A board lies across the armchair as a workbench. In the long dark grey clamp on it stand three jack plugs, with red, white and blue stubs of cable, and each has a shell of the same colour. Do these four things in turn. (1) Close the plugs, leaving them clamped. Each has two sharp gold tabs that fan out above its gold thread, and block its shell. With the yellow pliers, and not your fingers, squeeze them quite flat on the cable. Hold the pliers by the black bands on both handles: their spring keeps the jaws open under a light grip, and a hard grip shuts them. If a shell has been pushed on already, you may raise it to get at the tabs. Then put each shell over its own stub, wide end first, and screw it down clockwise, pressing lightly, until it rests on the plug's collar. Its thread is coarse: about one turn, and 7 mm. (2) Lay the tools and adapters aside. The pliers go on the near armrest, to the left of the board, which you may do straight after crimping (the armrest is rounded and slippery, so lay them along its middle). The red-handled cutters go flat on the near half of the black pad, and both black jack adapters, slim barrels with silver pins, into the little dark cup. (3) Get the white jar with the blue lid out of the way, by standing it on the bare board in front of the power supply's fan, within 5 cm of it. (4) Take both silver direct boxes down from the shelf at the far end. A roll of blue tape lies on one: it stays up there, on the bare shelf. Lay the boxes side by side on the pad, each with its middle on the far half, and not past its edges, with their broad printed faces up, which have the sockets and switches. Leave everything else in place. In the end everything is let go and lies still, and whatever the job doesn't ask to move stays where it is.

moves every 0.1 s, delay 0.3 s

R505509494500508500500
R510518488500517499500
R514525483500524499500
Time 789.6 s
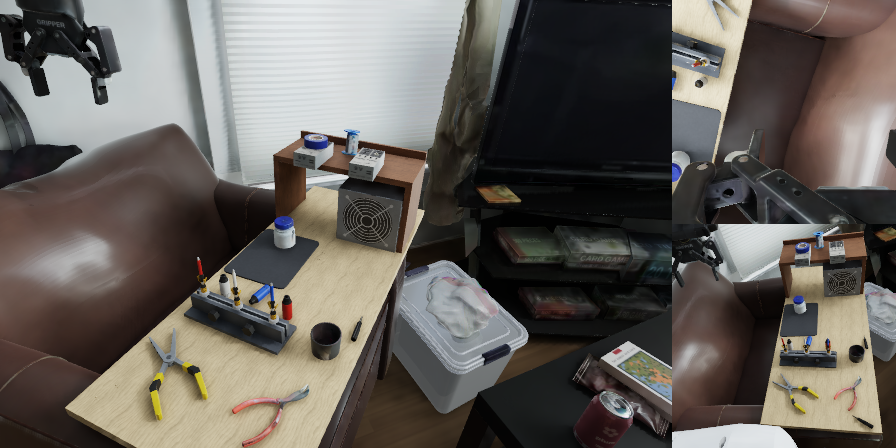C531 R404543393494600496401494512089e400447279

R517528480500528499500
R518528478501529499500
R518526478501530499500
R517526477501530499500
R517525477501530499500
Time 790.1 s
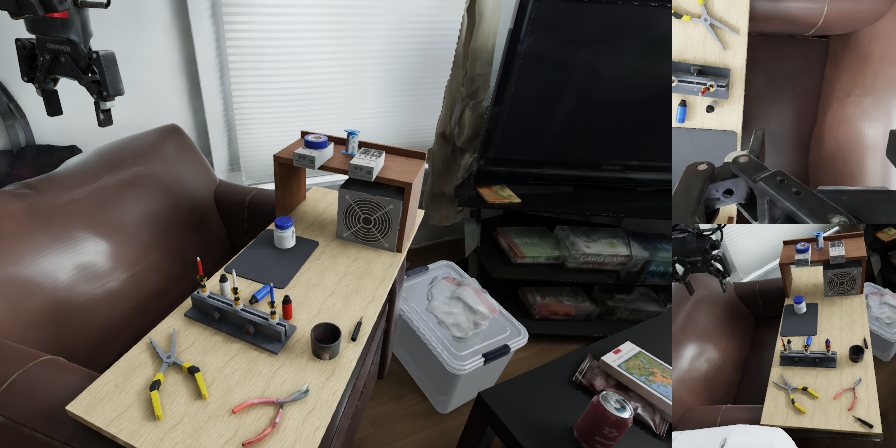C531 R409552389494600495407496536089e400447278

R516526478502530500500
R516526478502531500500
R516526478501531499500
R516526478501531499500
R516526479501530499500
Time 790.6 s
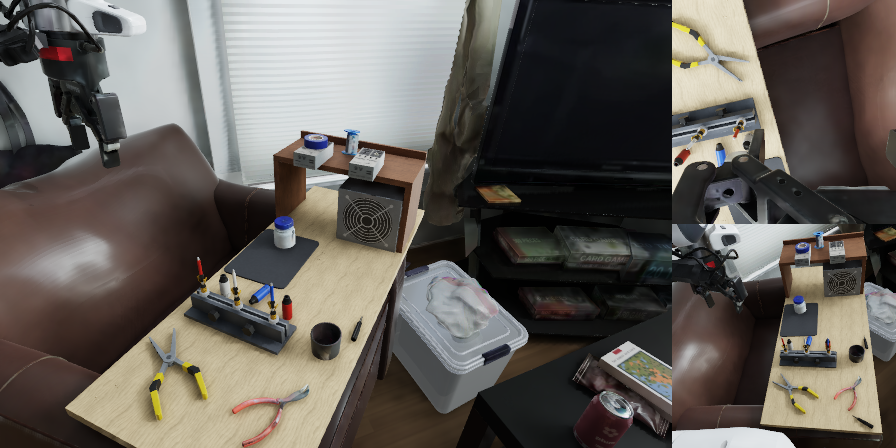C531 R415563381494600497425498566089e400447276

R515526479501530499500
R515526479501530499500
R515526479501531499500
R515527479501531499500
R516528479501530499500
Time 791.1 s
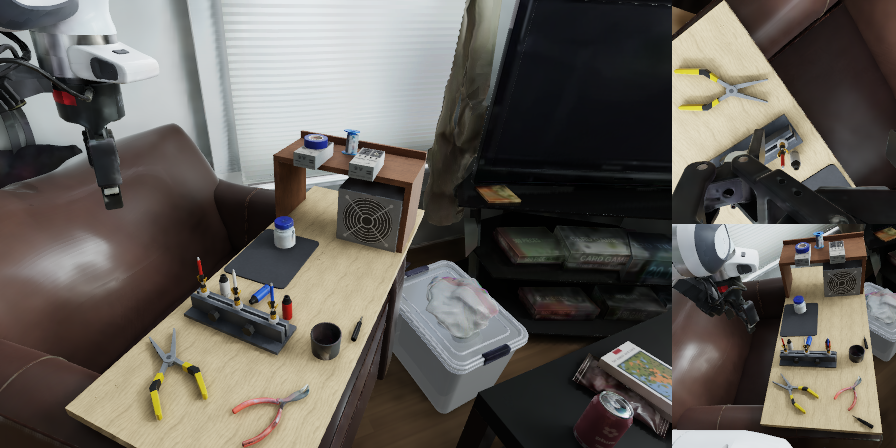C531 R421574373494600498453499588089e400447276

R516529480501530499500
R516529481500530499500
R516530481500531499500
R516531482500531499500
R516532482500530500500
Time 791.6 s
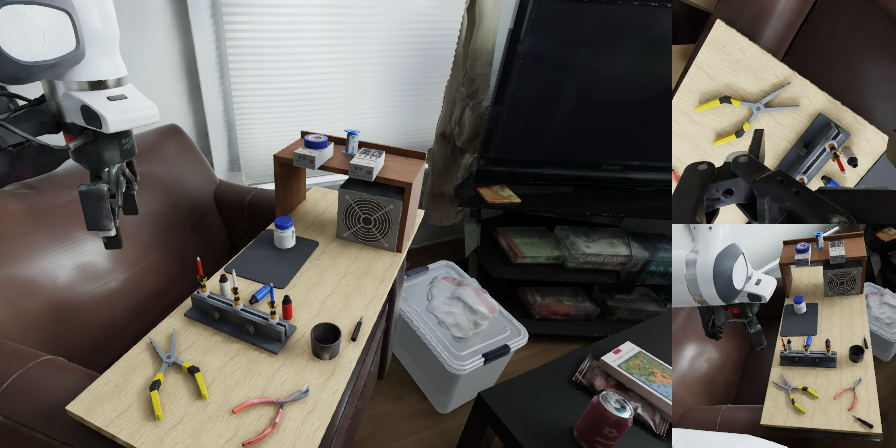C531 R427584365496600500488500599089e400447277

R516532482500530500500
R516532482500530500500
R516532482499531500500
R516533482499531500500
R516533482499530499500
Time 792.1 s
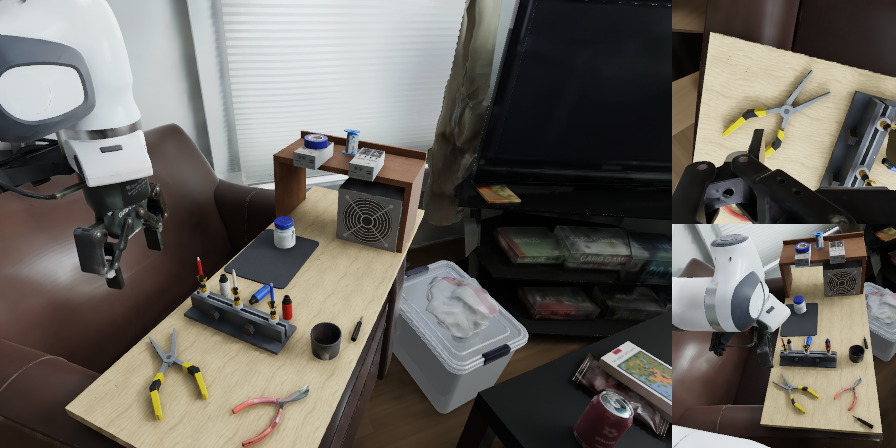C531 R433595358497600501524500597089e403447282

R517533482499530499500
R517533481499529499500
R513525487499521499500
R512523488499519499500
R512521489500518499500
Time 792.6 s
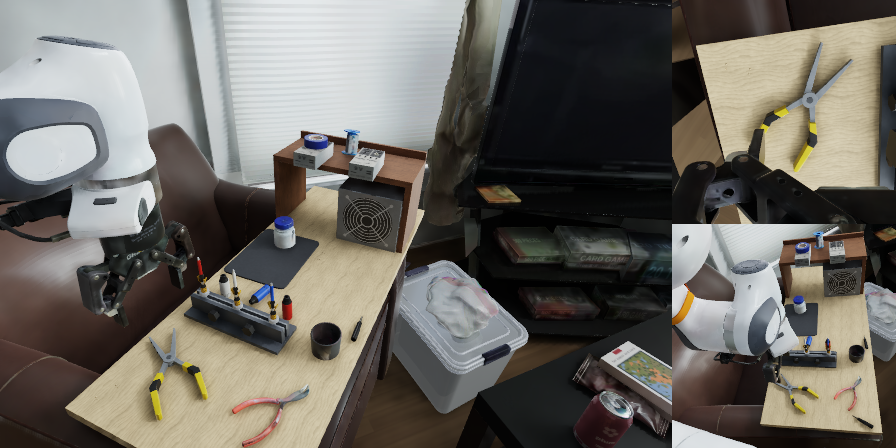C531 R439606351498600501558500581089e409448291

R513520488500518499500
R510516490500513500500
R509514492500512500500
R508512493500511500500
R508511494500510499500
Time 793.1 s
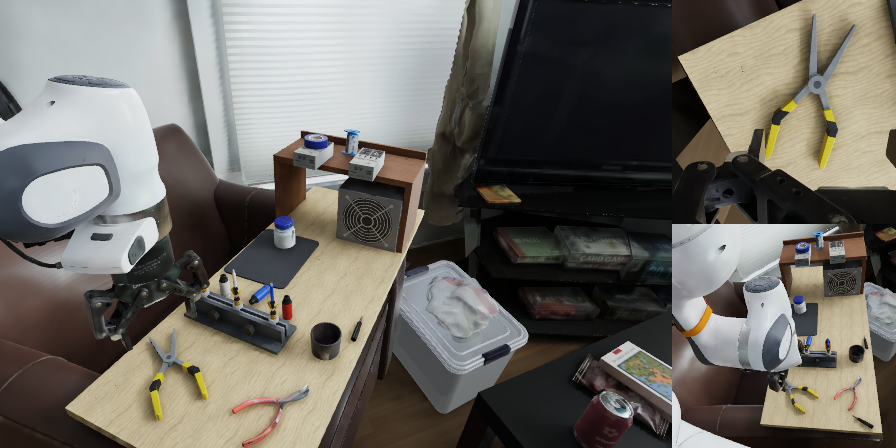C531 R442613346499600500574500567089e415450297

R508511494500509499500
R506511495500509499500
R504511495500508500500
R503510496500508500500
R503508497500506500500
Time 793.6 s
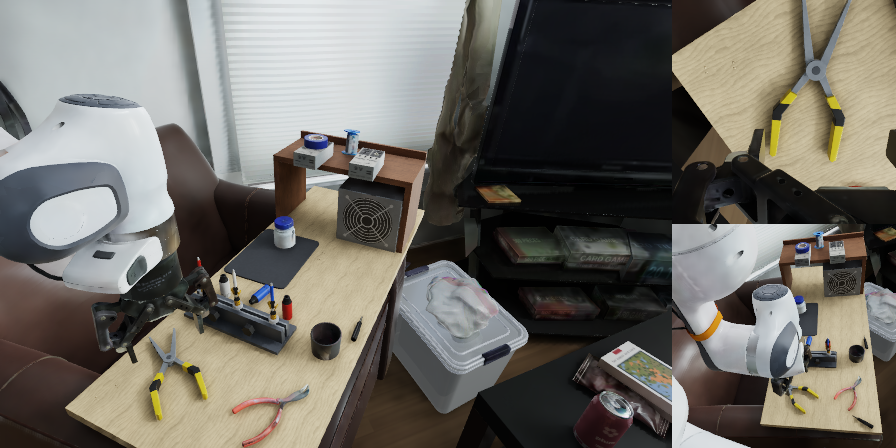C531 R445616344499600500581500558089e419452301

R503506498500505499500
R503504500500503499500
R502502501
R501502502
R501501502
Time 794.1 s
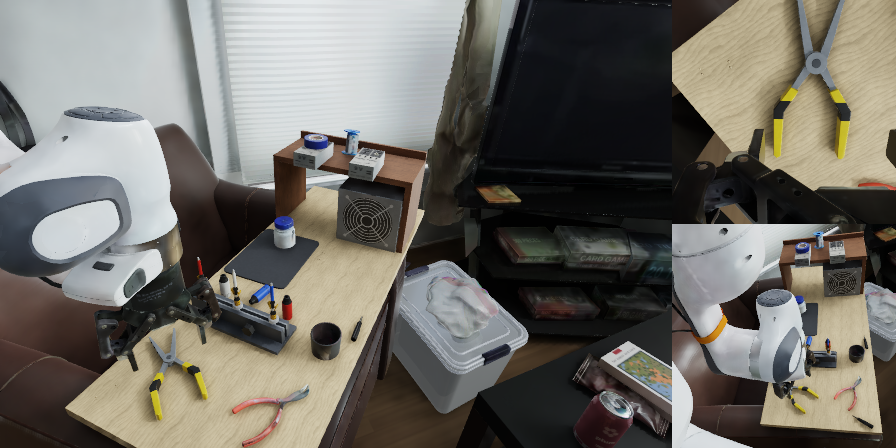C531 R445619342499600500584501554089e420453303

R501502501
hold
hold
hold
hold
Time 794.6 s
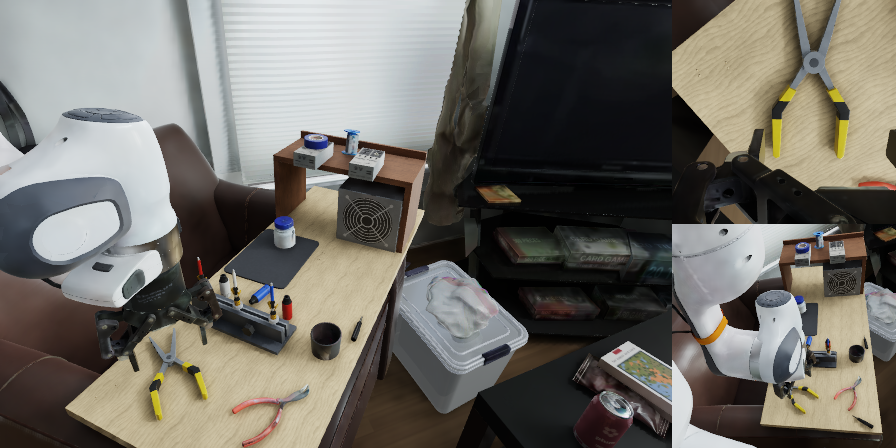C531 R445619342500600500585500553089e420453303

hold
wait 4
R499512500
R499521499
R498528499
R499525499
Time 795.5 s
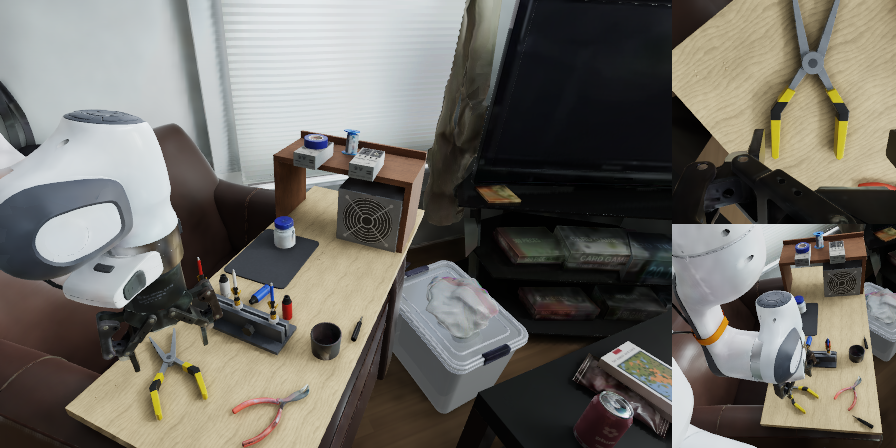C531 R445619343500600500585500553089e422455305

R500524500
R501520501
R501518501
R500515501
R500514501
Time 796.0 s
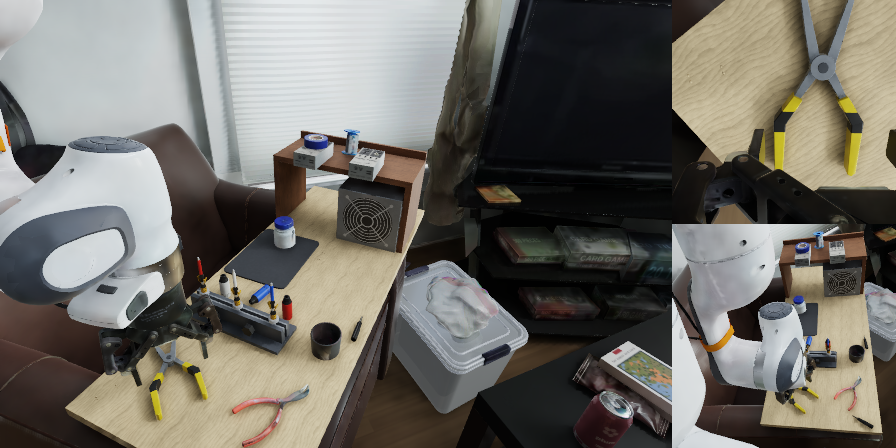C531 R445627342500600500585500553089e426459313

R500512501
R501511500
R501511500
R501508500
R501506500
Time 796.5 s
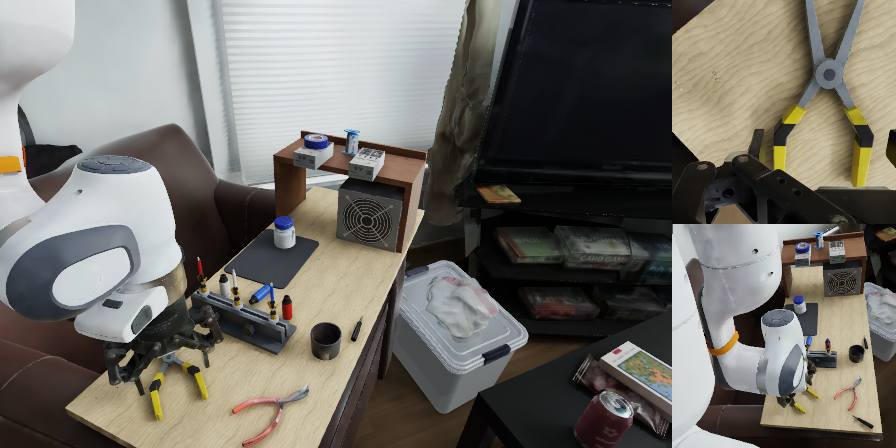C531 R444632342500600500585500553089e429464318

R501503501
hold
hold
hold
hold
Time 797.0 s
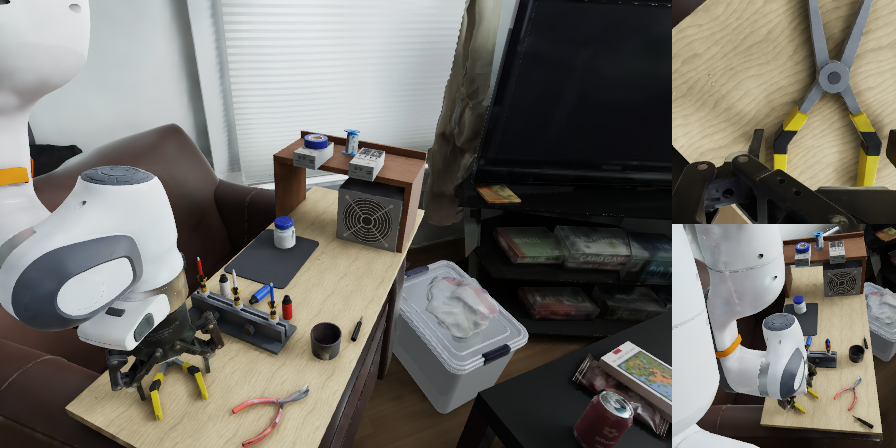C531 R444634342500600500585501553089e431466321

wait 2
R500499499500501500481
R500499499500501500481
R500499499500501500483
R499499499500500500492
R498497499e500497496
R498497499
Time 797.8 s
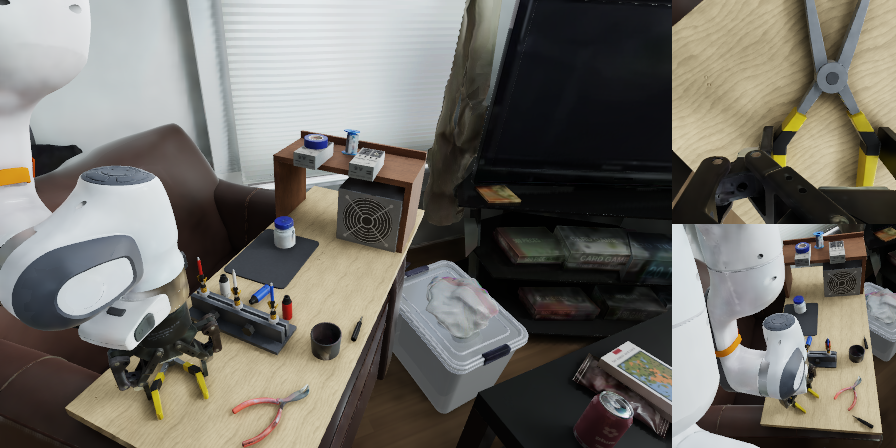C531 R445634342500600500585500552070e431466321

R499497499
R499497499
R499497499
R499497499
R499497499
R499476499500497501500
R499455498500494501500
R498440498500486501500
R498430496500478500500
R500428492500473500500
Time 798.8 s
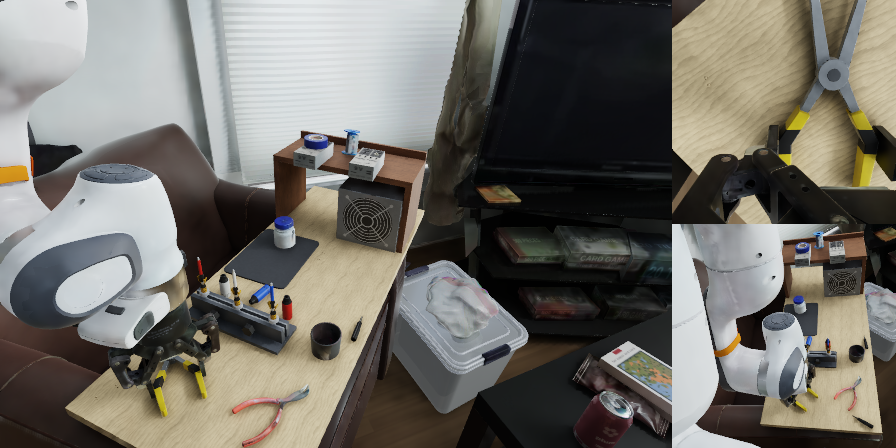C531 R445632343500600500585500553070e428463316

R502430489500471499500
R503433488499471499500
R503436489499471499500
R507444496500471499500
R511452502500471499500
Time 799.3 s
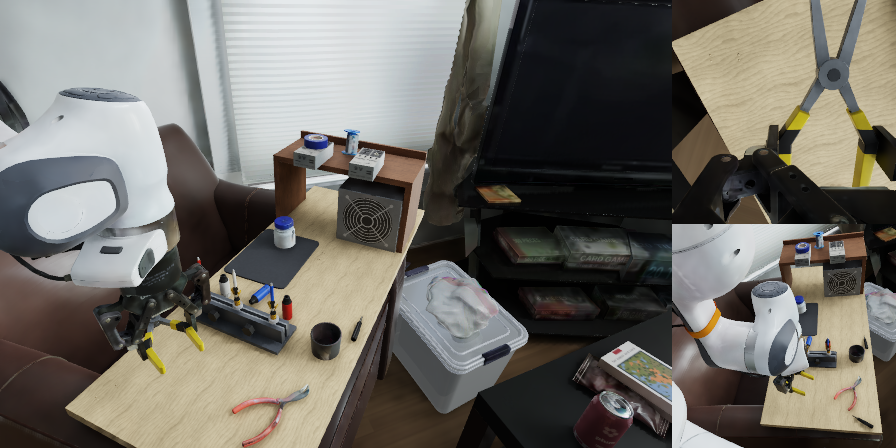C531 R444610345499600501566500575070e414450294

R518467513500471500500
R524480523499471501500
R521490520498479501500
R525498524497479501500
R528503528497478501500
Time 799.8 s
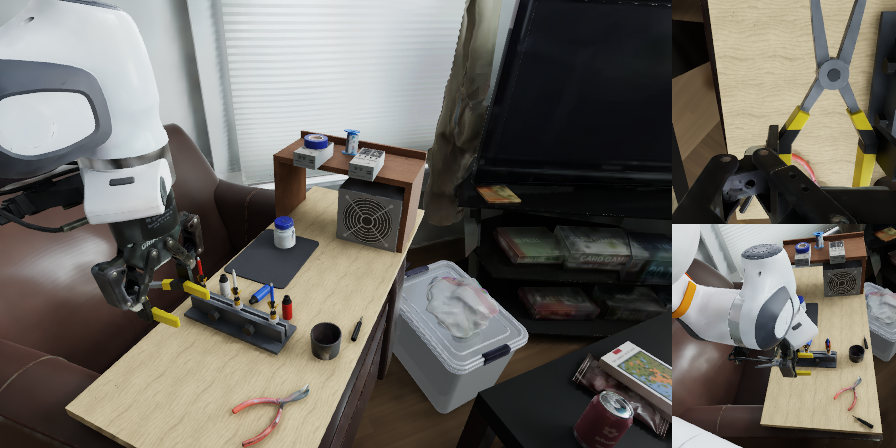C531 R448593348501600502536497593070e402447279

R525505524496480502500
R529506528496479502500
R532506531496477502500
R528505527496480501500
R530505529496479501500
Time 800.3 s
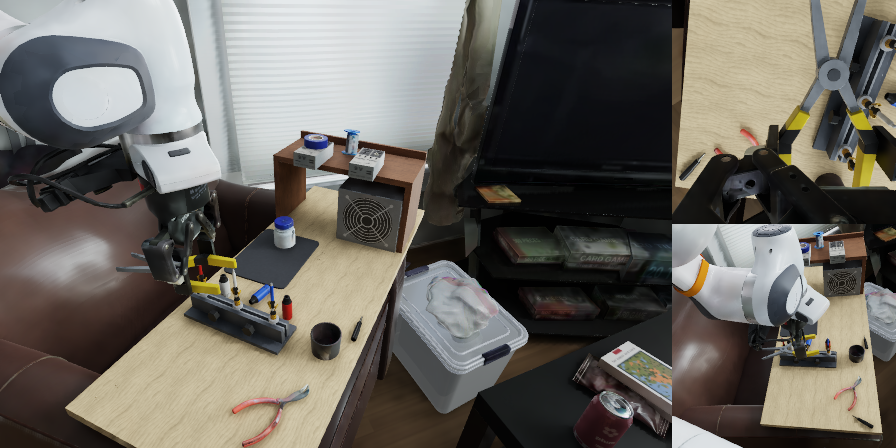C531 R456591357501600503513497599070e407447284

R532505531496477501500
R529505526497481501500
R532505528497480501500
R535505530497477501500
R531505525496480501500
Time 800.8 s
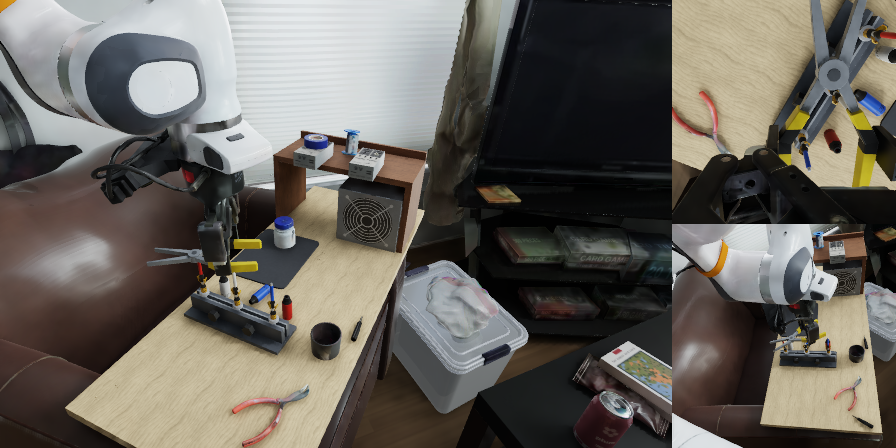C531 R465591368501600503489497599070e415449293

R534505528496479501500
R536505530496477501500
R532505525497481501500
R535505527497480501500
R536505529497477501500
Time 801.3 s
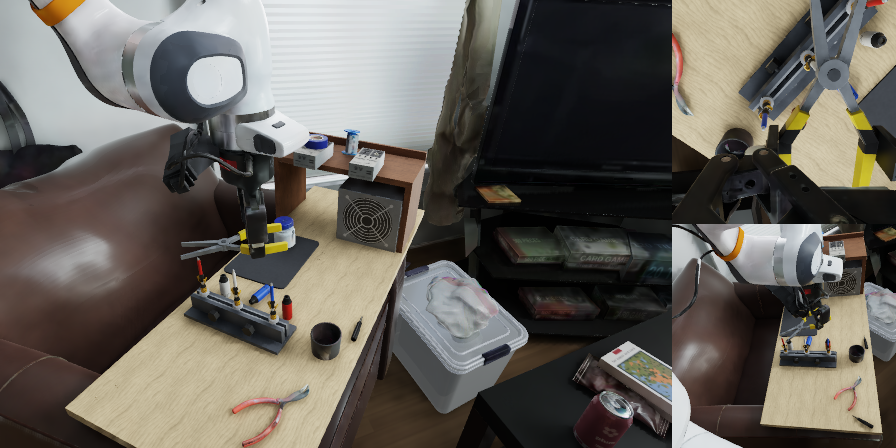C531 R473592379501600502465498594070e422453301

R532504525497480501500
R533505529497479501500
R535505532497477501500e525523526
R530505527498481501500e522520522
R530512525498479501500
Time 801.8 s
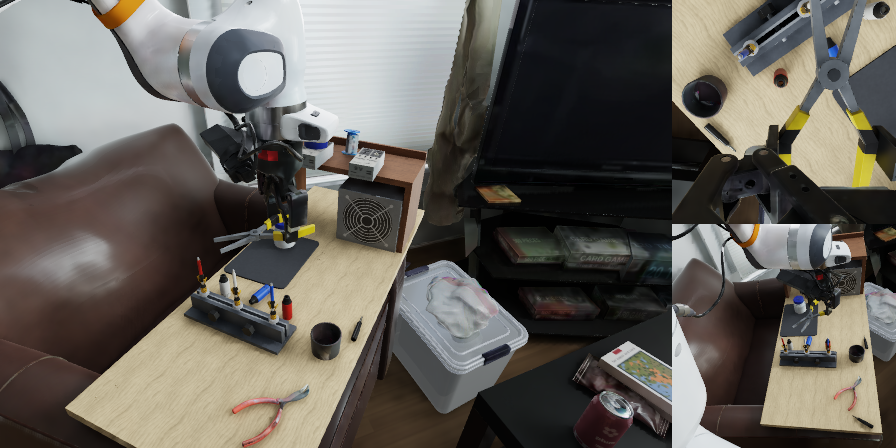C531 R483592389501600502445499583070e428458308

R528519523498476500500
R523532518497472500500
R520543513497471500500
R515550508498474501500
R513553507499478501500
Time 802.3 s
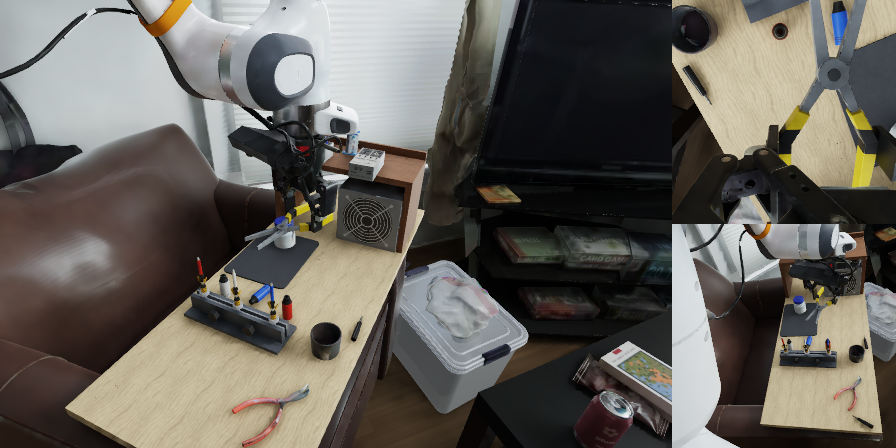C531 R490595398501600502425499566070e435464315

R512547506500482500500
R508536498501488500500
R505524492501492500500
R502515488501495500500
R502508489501496499500
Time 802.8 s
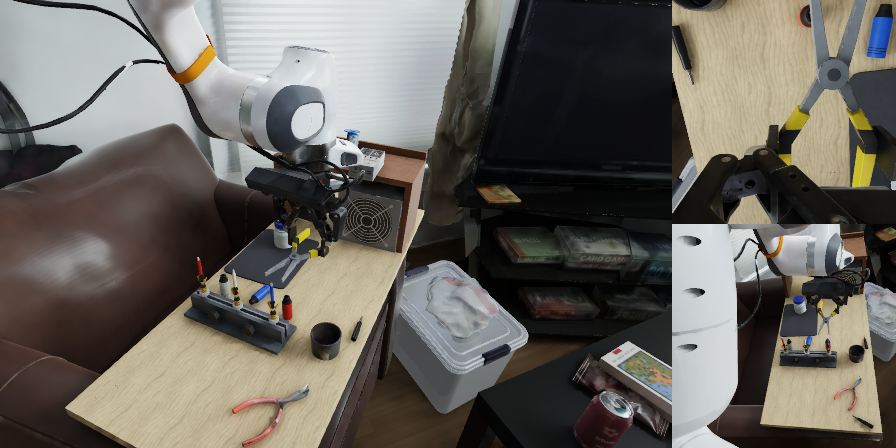C531 R491612399500600499411500545070e441472321

R501503488501497499500
R500501487501497499500
R500499486
R500497485
R500495485
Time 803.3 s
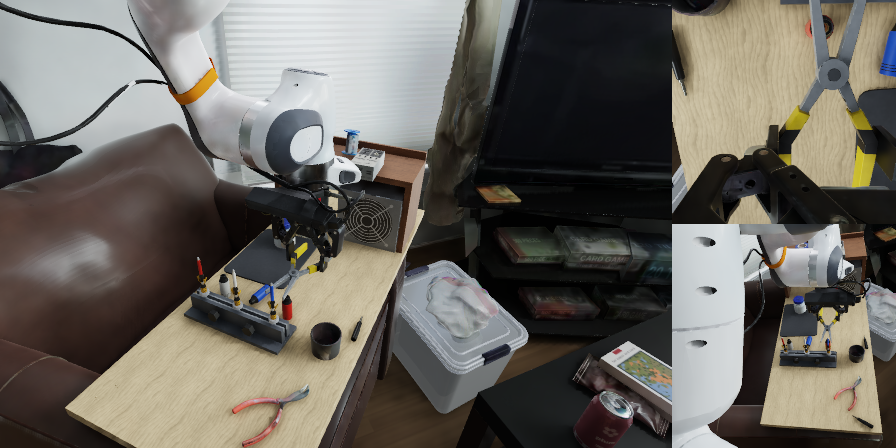C531 R490617396500600499410500544069e443474322

R499495485501497499500
R499495485501497499500
R500495487
R500496488
R500497488
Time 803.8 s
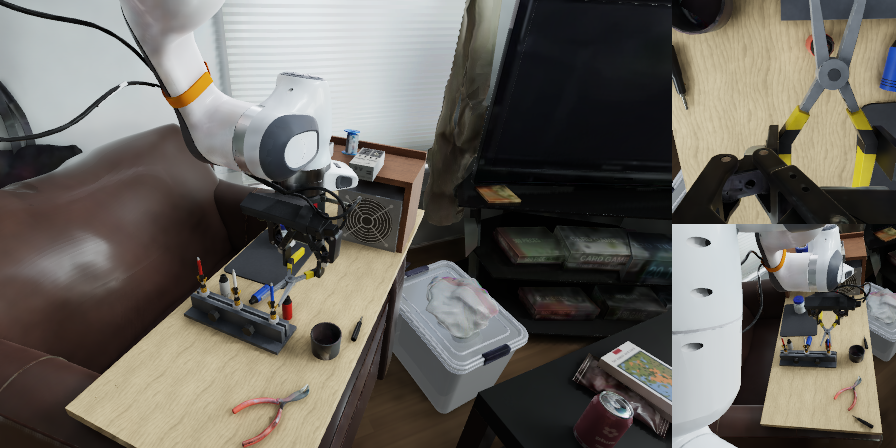C531 R489617393500600499410500544069e442472321

R500498488
R500498489
R501497491
R501496494
R502496497
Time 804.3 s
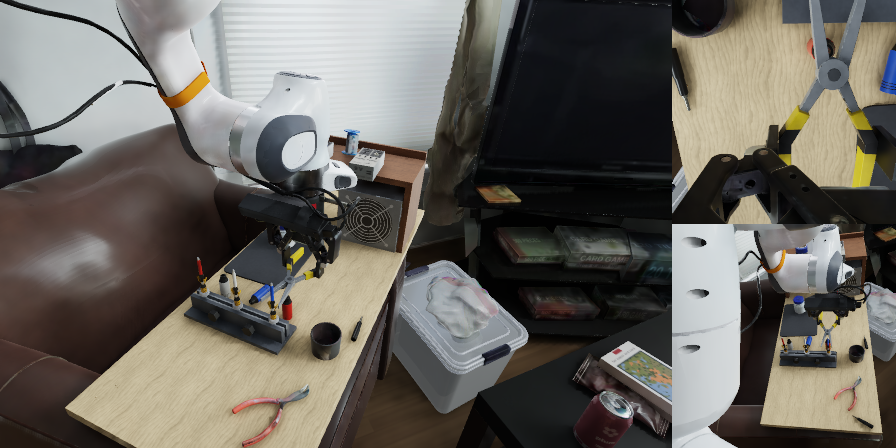C531 R489617392500600499410501543070e442472320

R501497499
R501499501
hold
R500502502
R501502501
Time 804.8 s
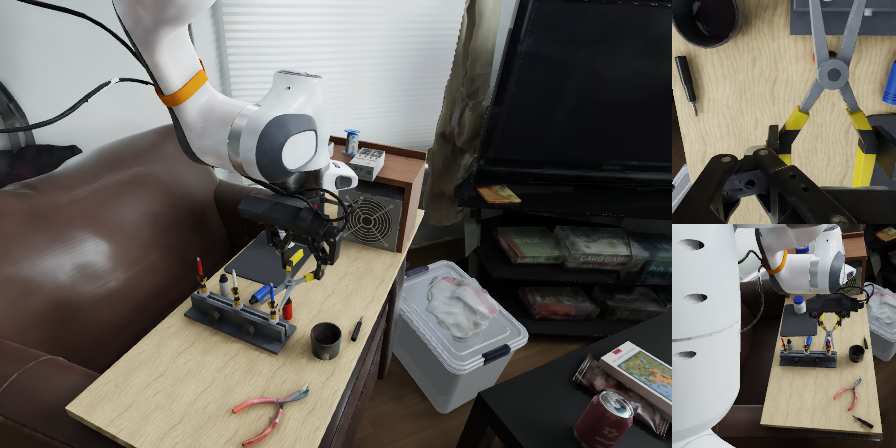C531 R489615390500600499409501541070e442470318

R501502501
R501502501
R501502501
R501502501
R501502501
R500504501
R500506502
R500506502
R501505503
R501504503500500500460
R501502503500500500460
R501502503500500500460
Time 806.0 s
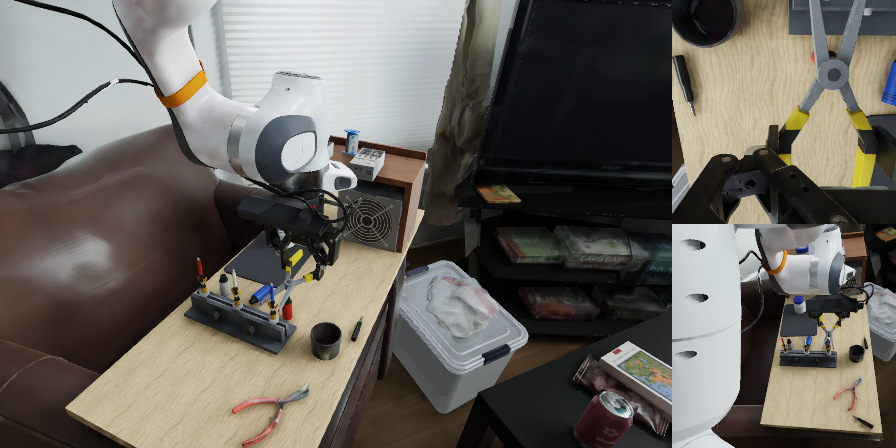C531 R489616390500600500409500541070e443471318

R500503501499501501460
R500504499499501501460
R500503499499501501460
R500503499499501501460
R500503499
